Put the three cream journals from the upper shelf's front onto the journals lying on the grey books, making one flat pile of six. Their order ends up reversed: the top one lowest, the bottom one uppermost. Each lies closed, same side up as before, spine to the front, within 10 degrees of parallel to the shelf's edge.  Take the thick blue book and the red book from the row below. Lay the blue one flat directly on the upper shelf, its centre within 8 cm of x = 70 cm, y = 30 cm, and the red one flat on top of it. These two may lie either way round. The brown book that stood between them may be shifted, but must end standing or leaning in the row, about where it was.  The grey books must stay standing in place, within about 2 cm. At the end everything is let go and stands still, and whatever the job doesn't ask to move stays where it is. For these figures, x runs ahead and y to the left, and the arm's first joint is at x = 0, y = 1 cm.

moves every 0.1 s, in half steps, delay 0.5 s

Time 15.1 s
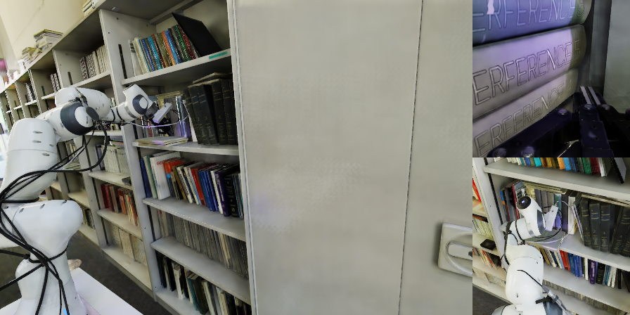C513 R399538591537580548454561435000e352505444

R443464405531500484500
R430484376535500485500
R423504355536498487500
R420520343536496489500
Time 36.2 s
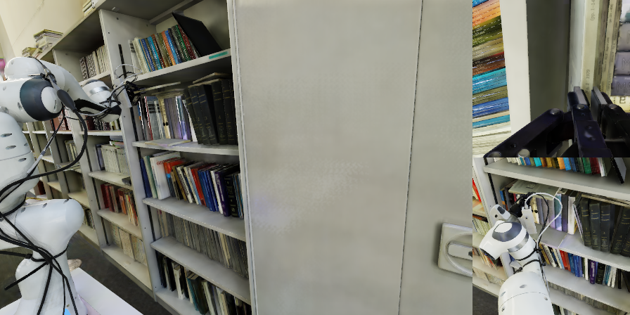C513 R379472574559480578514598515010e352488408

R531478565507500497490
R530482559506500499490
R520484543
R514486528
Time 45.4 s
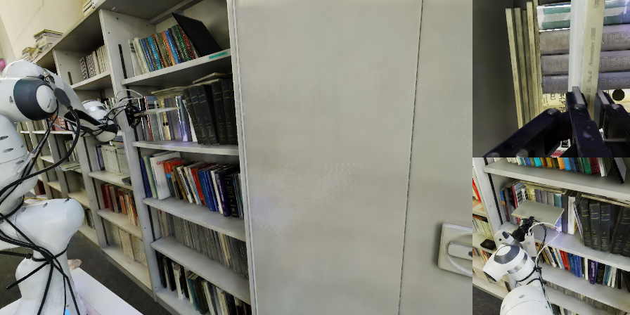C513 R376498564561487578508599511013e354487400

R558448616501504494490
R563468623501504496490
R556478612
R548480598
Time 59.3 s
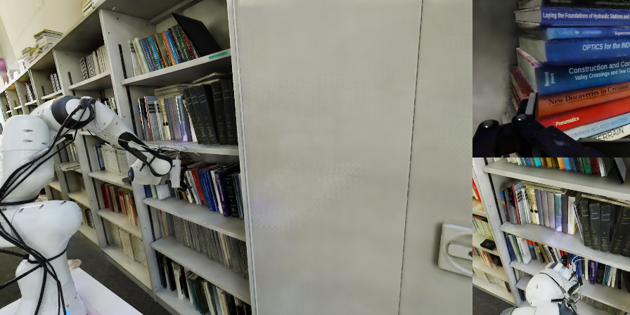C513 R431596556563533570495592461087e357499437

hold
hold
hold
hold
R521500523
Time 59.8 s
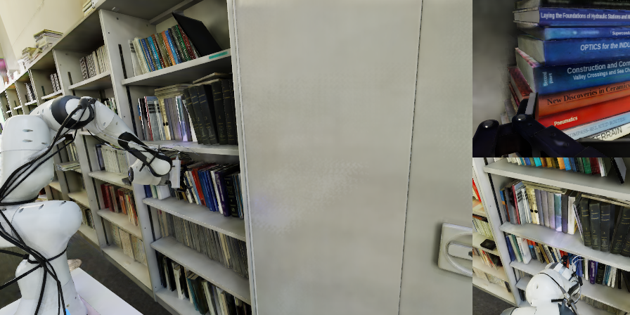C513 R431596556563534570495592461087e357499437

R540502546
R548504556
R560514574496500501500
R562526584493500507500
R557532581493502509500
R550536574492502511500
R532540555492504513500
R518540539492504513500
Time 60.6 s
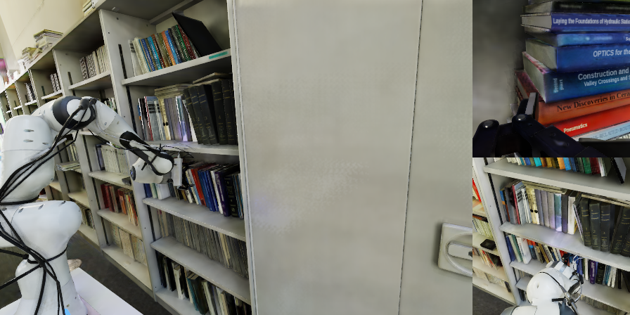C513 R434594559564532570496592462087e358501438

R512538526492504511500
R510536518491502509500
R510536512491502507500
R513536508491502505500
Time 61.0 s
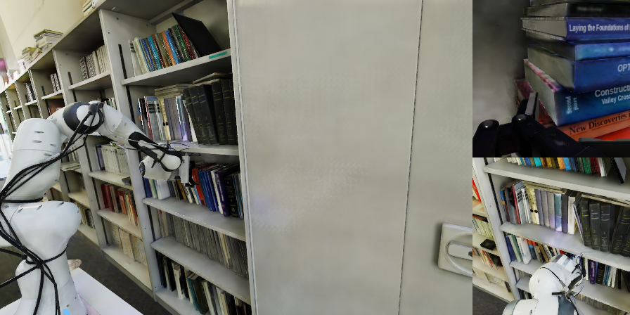C513 R441595566563535569493591460087e360506445

R513540506493502505500
R512550502491502507500
R513564496489502508500
R514580490486502510500
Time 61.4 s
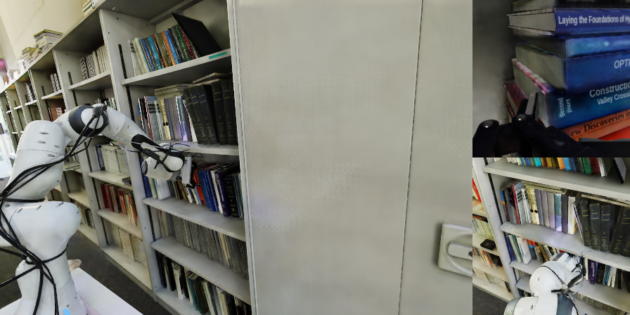C513 R441598568563539567489590458087e361509448

R515592484484504510500
R515604480482504511500
R508608475482504513500
R502610472480504515500
R497610463482506513500
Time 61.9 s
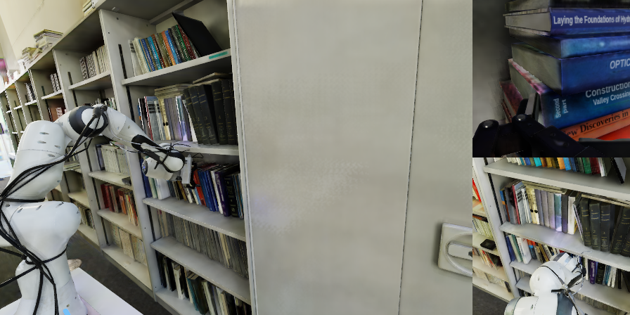C513 R441599568563540567489590457088e361509448

R492608456484508514500
R486606447488510510500
R479604438493512507500
R470600427500514502500
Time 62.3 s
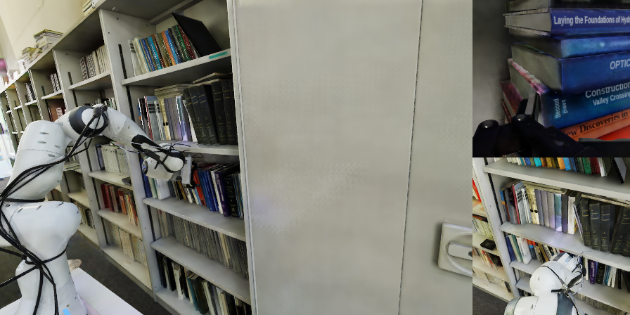C513 R441599568562540567489589457088e361509448

R462596415506516499500
R458592405510512487500
R457588396509508479500
R459582397508502471500
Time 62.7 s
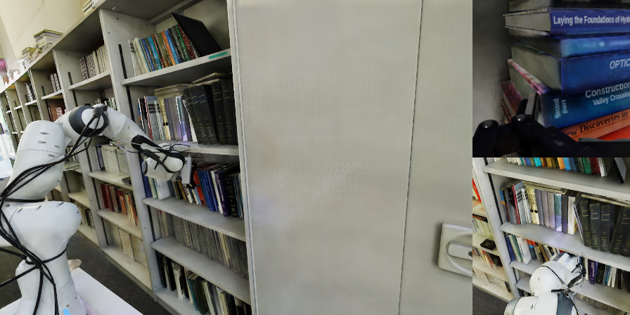C513 R441599568563539567489590457088e360509448

R462576399505498468500
R476574418499498480500
R483572427499498482500
R490566434499496482500
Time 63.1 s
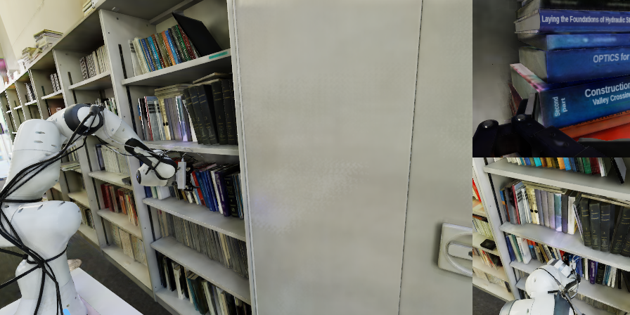C513 R438599564570526567498594466088e357506446

R494564443499496482500
R497558451501496482500
R500554462503498480500
R503548468505496481500
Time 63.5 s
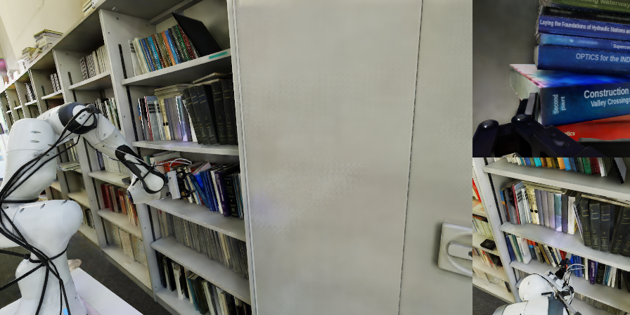C513 R432600555572507569517595474088e352505444

R503546478502498484500
R503542482505496482500
R504536484507496481500
R506534487506498485500
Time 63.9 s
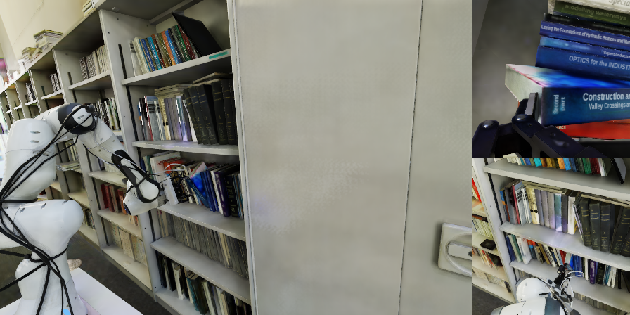C513 R430602548571496571529593477088e350505445

R507532491503498490500
R509530497
R510530498
R512528498
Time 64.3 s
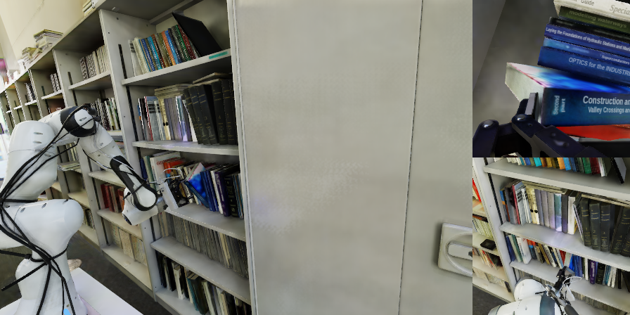C513 R429603545568486572539590480087e348509449

R512528498
R512528498
R512528498
R512528498
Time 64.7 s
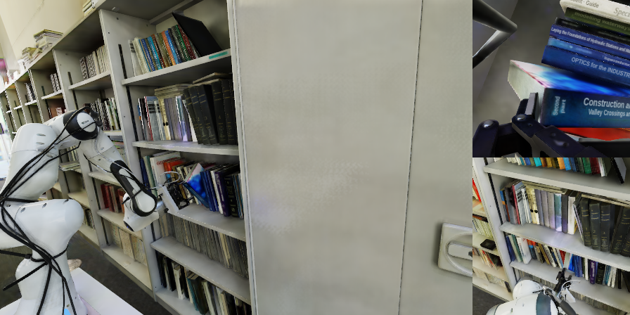C513 R428604543566480572545588483087e347512452

R510518498
R507510495498504502500
R501498492498504498500
R497486491497504493500
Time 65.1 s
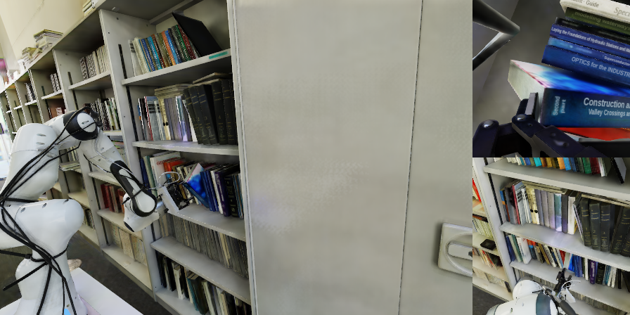C513 R428604543566479572545588484087e347512452

R499480496487508482500
R502472502476512468500
R501474504470514455500
R501478506469516449500
R501486508470514445500
R501496510470512441500
R504506515471510437500
R507510519474510433500
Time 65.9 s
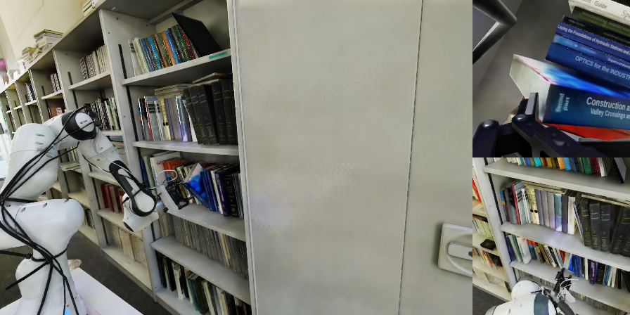C513 R427603543565479573552582477087e345512452

R512516528476508432500
R515520535478508432500
R516524539478510432500
R518526541478512434500
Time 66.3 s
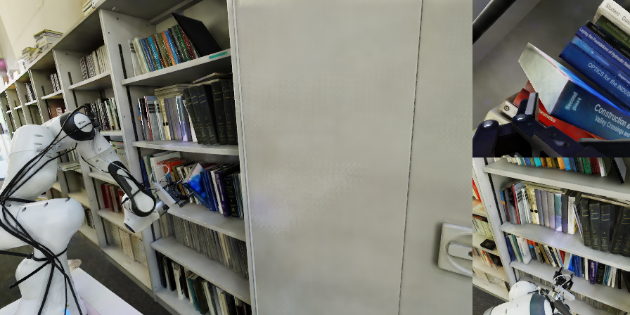C513 R426601544563474574569562463087e343514453

R518526539478514434500
R516524539479514434500
R515522535483518435500e473614543
R515520533487520435500
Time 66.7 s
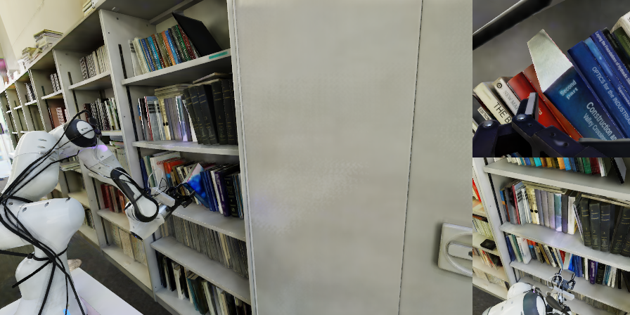C513 R427603545556466576583532454087e340523460

R508514527493516452500
R504510525497508469500
R503502519501504482500
R504492515502504488500
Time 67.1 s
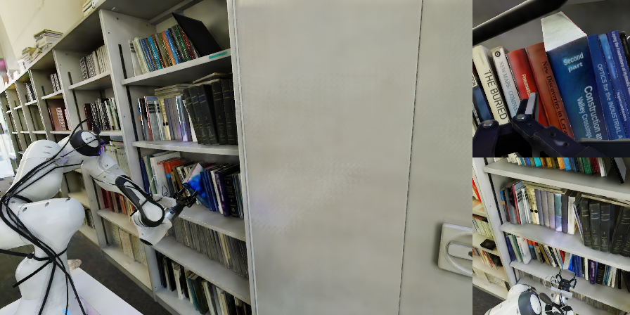C513 R430607548549460577585500447087e337534466

R504488511503504492500
R504490511503504492500
R503494509503504494500
R501500506
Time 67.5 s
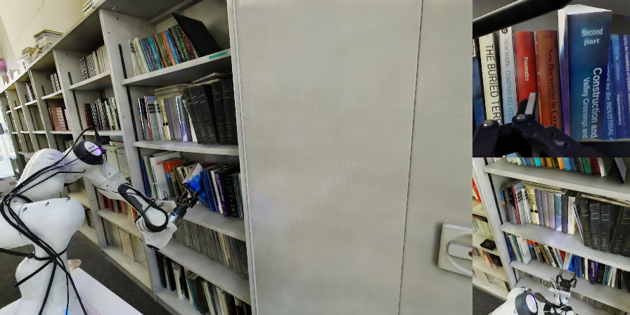C513 R431611550544455577580480443087e335544469

R502504502
hold
hold
hold
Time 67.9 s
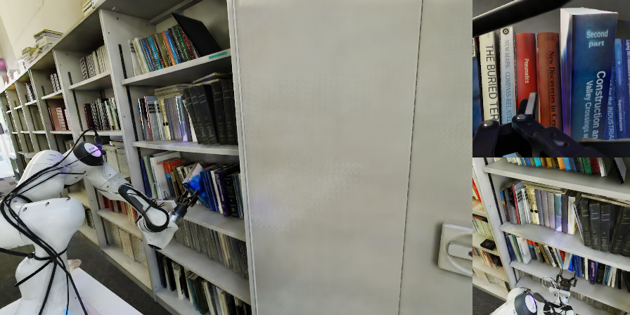C513 R431609551544453576578478442087e335546470

hold
hold
hold
R502498500500500502460
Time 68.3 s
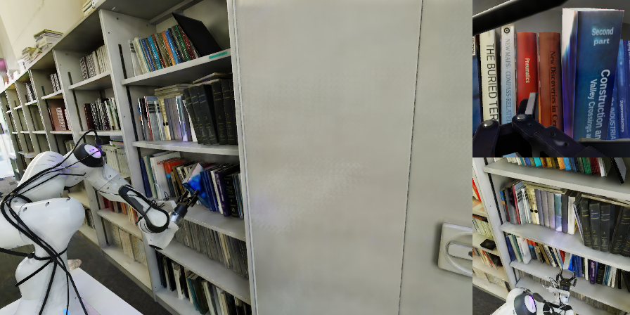C513 R431610552544451576577477441087e335548470

R504496501500500502460
R504496501500500502460
R506496501500500502460
R504498501500500502460
R504500501500498502460
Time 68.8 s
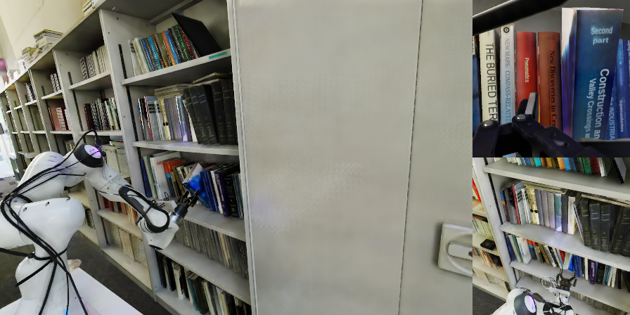C513 R431610552543451576577477441086e335548470

R500502502486502512460
R496504501472506522465
R489504494461510533465
R480504483452512539465
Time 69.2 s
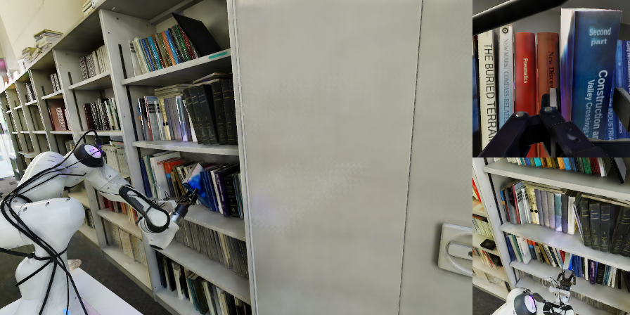C513 R432609552543451576577477441049e335548470

R469506467449512541490
R458504453449512541490
R450502442454510538490e501346399
R445502433457510534490e508358394
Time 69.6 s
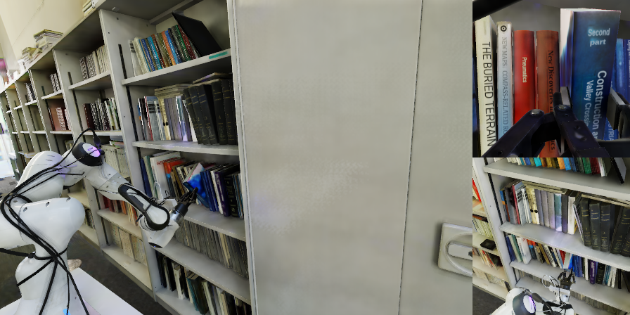C513 R432609553546456577577477441035e334545469

R437494424468506526490
R433486419479504517490
R430472417488500510490
R429460419493498507490
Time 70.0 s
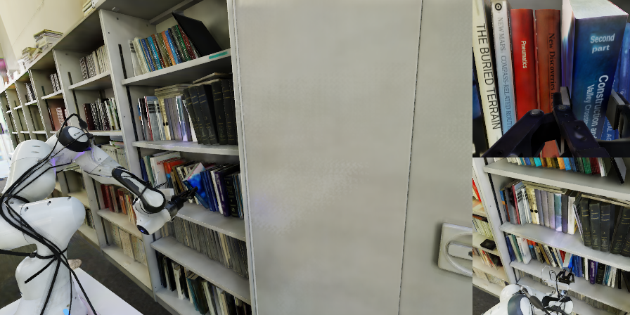C513 R431609552557482580577477441035e331528461

R432440425
R435424434
R440410442e605390350
R445404447e648394336
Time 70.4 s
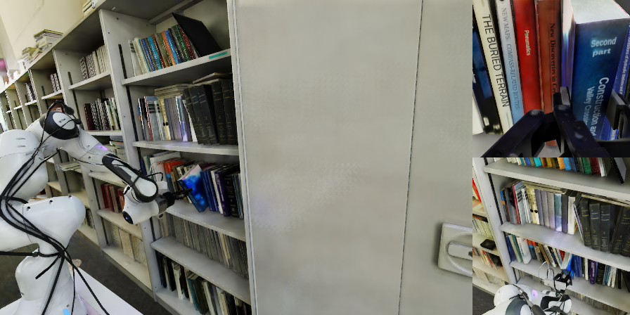C513 R425608545561500579577477440035e330513449

R452408454506500503490
R456420457
R469446467503498505490
R481460477505498505490e641476406
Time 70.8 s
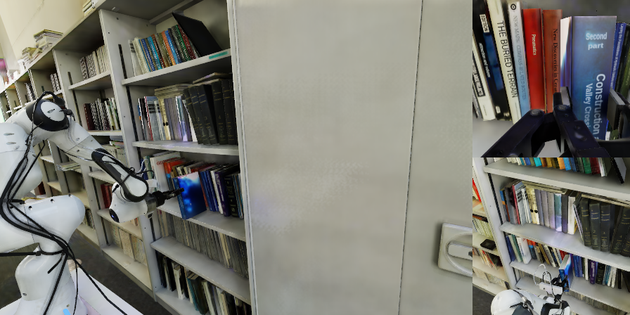C513 R416603537561503579577476441035e333503437

R490470486506498503490e592488439
R493470495506498499490
R493468503507496495490
R493468507507496493490
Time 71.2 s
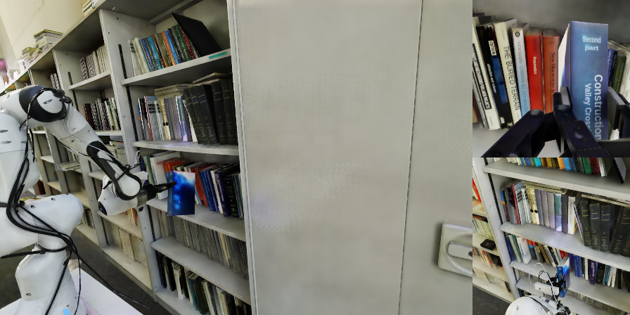C513 R410592532561503579577475441035e346492420

R495472507507496495490
R497482504
R500492500
hold
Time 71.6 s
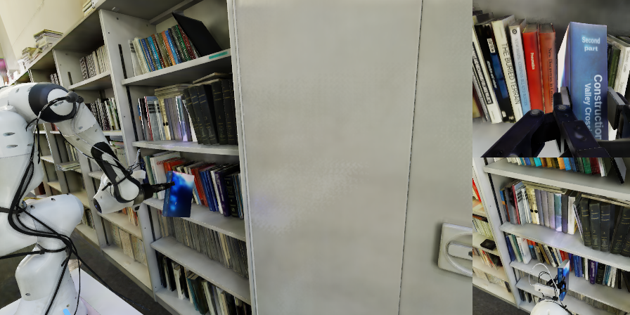C513 R409591528562506578577478440035e359489412

hold
hold
hold
hold
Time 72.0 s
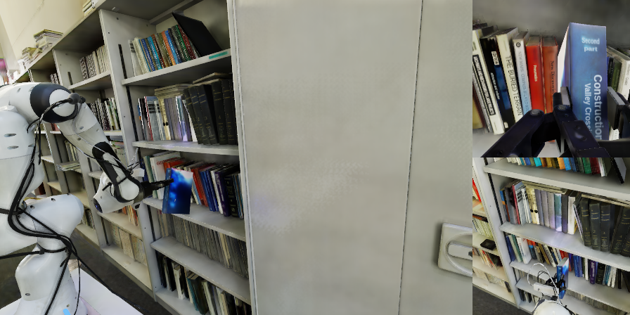C513 R408587530561502580578478441035e362489410

hold
hold
hold
hold
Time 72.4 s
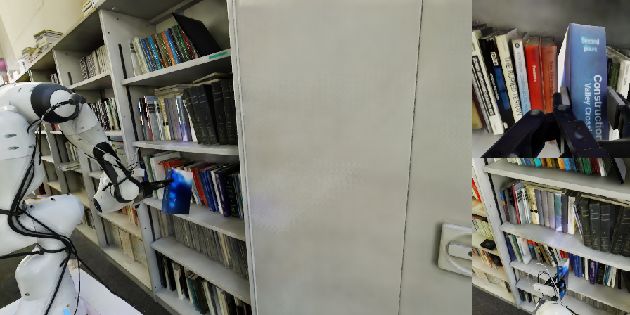C513 R408587529561502579578478441035e363489409

R498500502502502502490e491500505
R487496504509504509490e491500503
R475488504519506521490e492498499
R461480504533510537490e493498493
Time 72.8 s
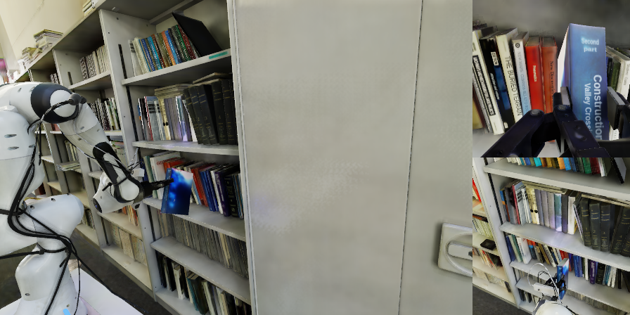C513 R408587529561502580578478441035e363489409

R445472502545512553490e496496485
R436464498553516565490e500496476
R429456489562518574490e503494466
R426446481569520579490e505494456
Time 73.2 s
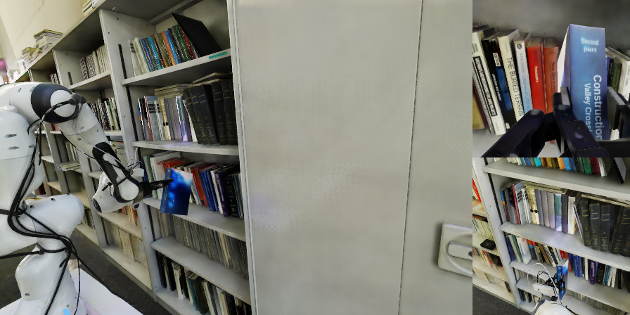C513 R407587529561502580578480441035e362489409

R422440470574522584490e506494448
R421438458578522585490e505494442
R421438448580522585490e504494436
R424440438581522583490e500494431
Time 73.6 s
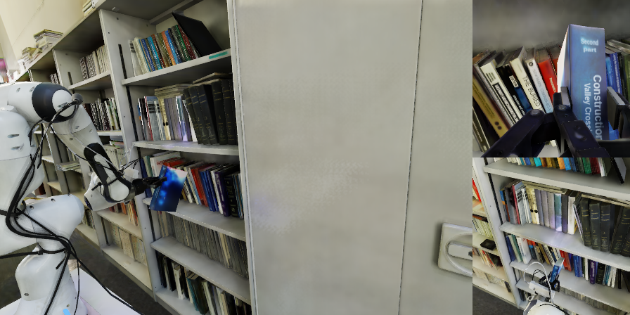C513 R398583531564500577576510436035e360489408

R428446429577522578490e496496429
R435452423574520572490e495498428
R443458423569518563490e494498430
R453466424562518556490e494500434
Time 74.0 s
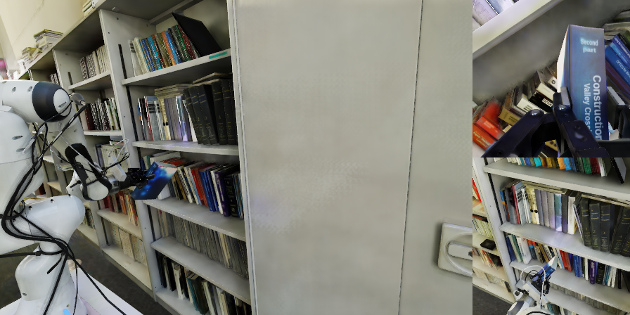C513 R385575528571500570557559442035e359488403

R462474432554516546490e494502443
R472480443543512537490e495502453
R482488459532508527490e497502465
R492494473521506519490e502502476
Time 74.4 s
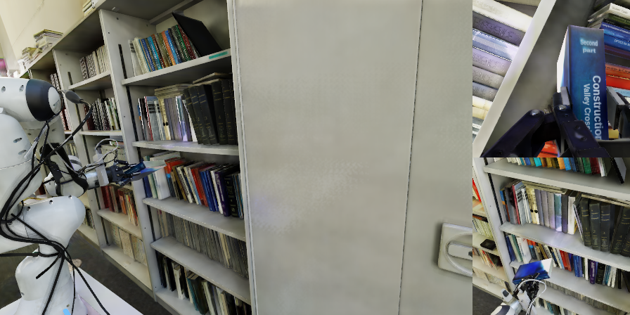C513 R372567520578502563525591466035e357487395

R499500482512504512490
R502502488509502509490
R501502490507502507490
R499502490507502507490
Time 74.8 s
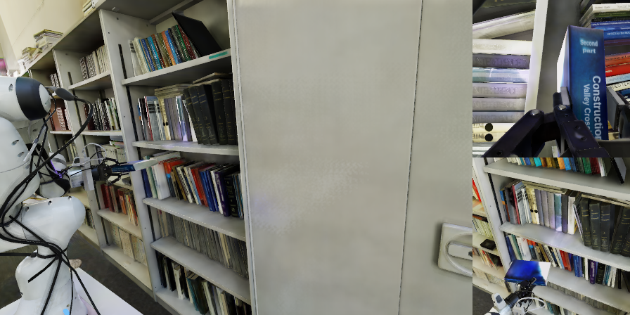C513 R366562512581504558504599488035e356487388

R499502492507502507490
R499500492505500505490
R499500494
hold
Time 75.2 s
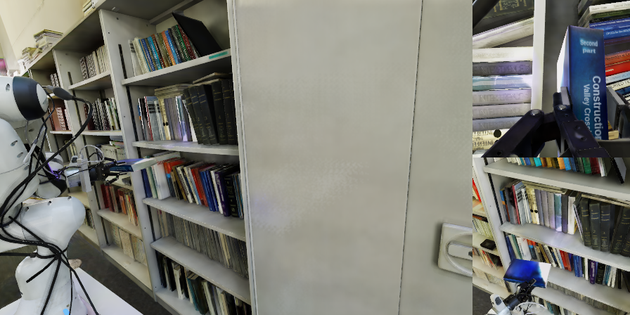C513 R365562510582504557500600493035e355487387

hold
hold
hold
hold
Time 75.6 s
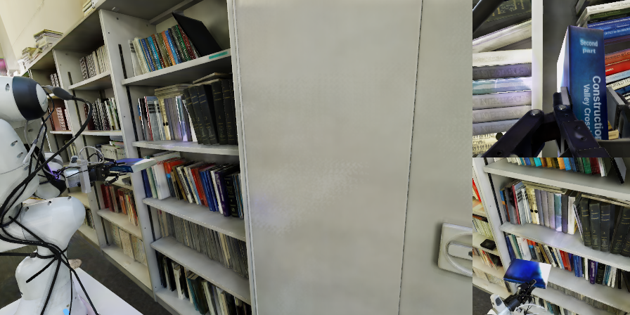C513 R365562509582504557498600495035e356487386

hold
R497452506501510496490
R495404509503520492490
R495364518504528488490
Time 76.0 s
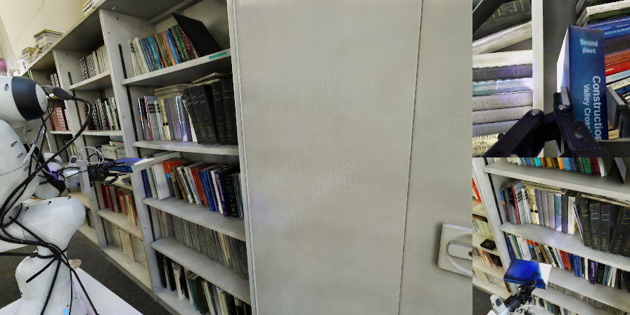C513 R365562508582504557497600496035e356487385

R492344527502532488490
R505364549499528490490
R518390567497524491490
R540436601495518493490
R556472628493514493490
R568496652493508493490
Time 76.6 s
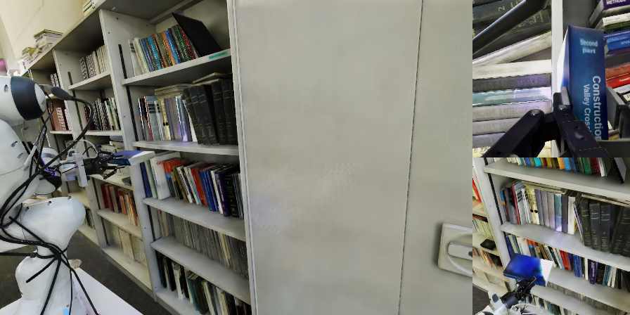C513 R366550508587499550500600500035e355487385

R574512671493502493490
R575520675493500493490
R575522673495500493490
R567524660495498495490
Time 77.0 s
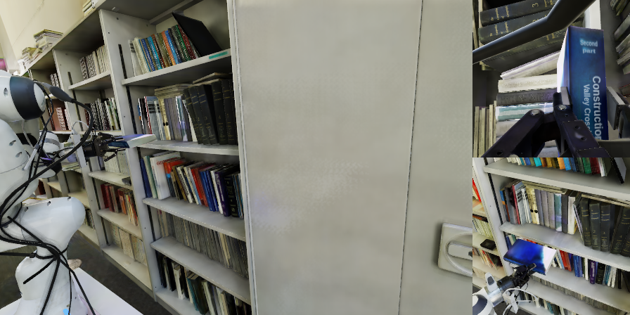C513 R369533513592497540502600503035e354487388

R561528649497498495490
R548530626
R538530609498496498490
R523530586500496502490
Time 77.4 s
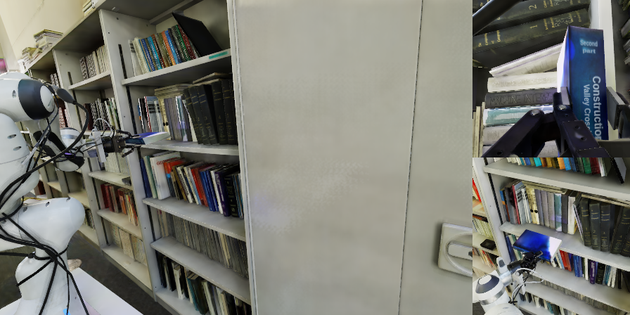C513 R381534531593497537503600501035e350487401

R514530571501494504490
R506520553501496504490
R502514543
R501508535
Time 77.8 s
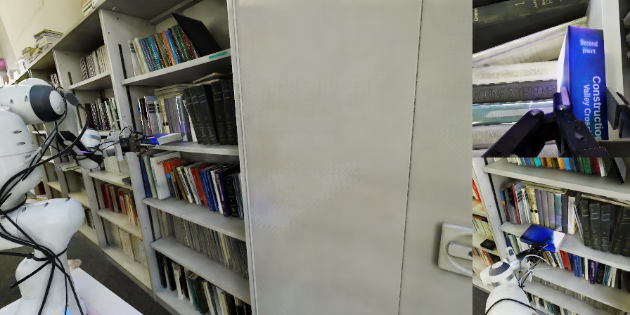C513 R391538546593498536503600499035e347490415

R502508531
R502510531
R502510529
R500510526
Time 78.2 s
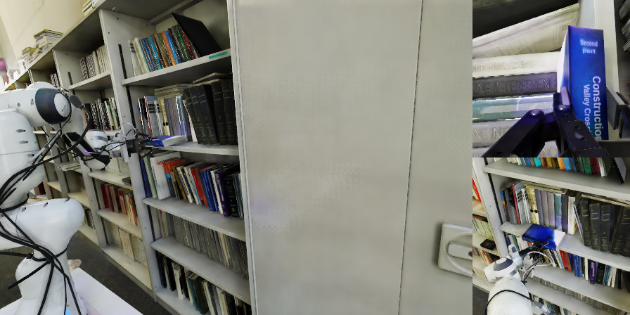C513 R393541552593499537501600499035e346492420

R499508518
R498504512
R497500504
hold
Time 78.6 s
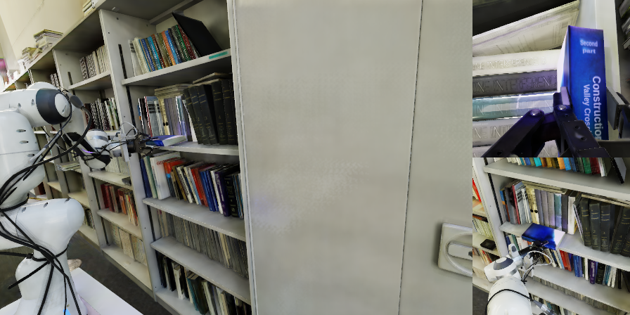C513 R393541554593500537500600500035e346492421

R497502495
R497502495
R497502495500498500540
R499504496500498500540
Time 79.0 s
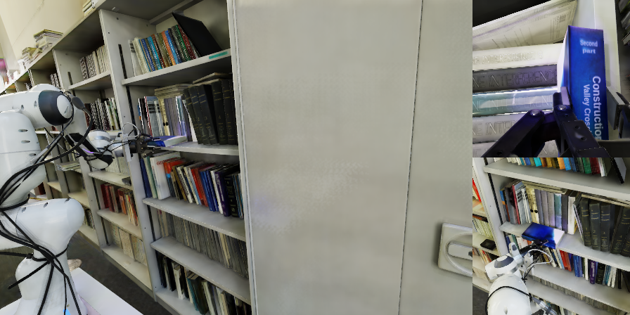C513 R394542557593500537500600500035e346493424

R472504482500498500540
R446512468498496500540
R436522452494488501535
R437534436492480501526
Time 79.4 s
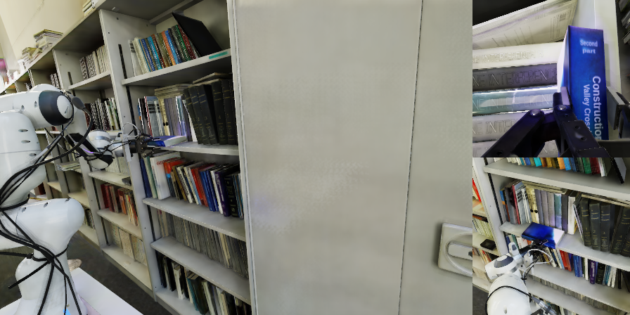C513 R394542557593500537500600500035e345493424

R457542421489468504516
R475546413487458504507
R493560412483450506500
R503572410481448507500
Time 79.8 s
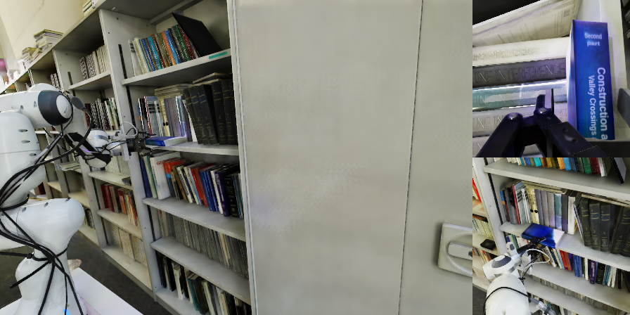C513 R389540557592499539500600502067e345492422

R517600414474454508500
R524622421470460510500
R533646438466466509500
R541662458464472509500
